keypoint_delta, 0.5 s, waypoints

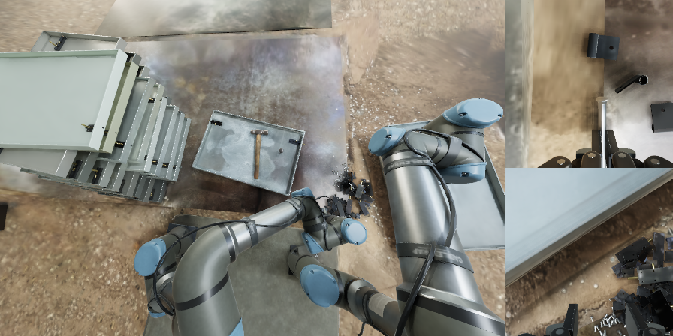R 563 624 161, 23 96 -13, -47 0 -88, 45. L 303 822 -108, -1 100 0, 5 0 100, 6. Camera 836, -6 98 21, 100 6 0

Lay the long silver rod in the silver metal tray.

R500500500498500496502500504 L472441511501500493501500505
